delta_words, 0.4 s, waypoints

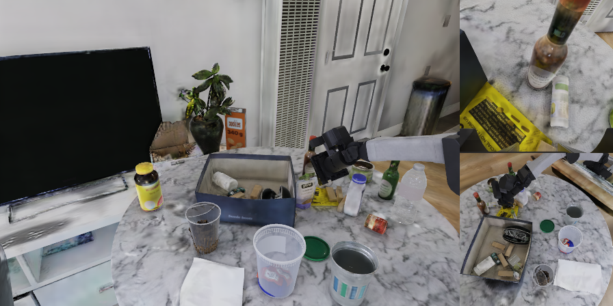R 335 535 824, -11 67 73, 93 -19 31, 49. Camera 588, -1 45 89, 100 3 0

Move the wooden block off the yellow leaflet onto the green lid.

R right 8 down 30 near 2 tipnear 2 tipright 1 open 1
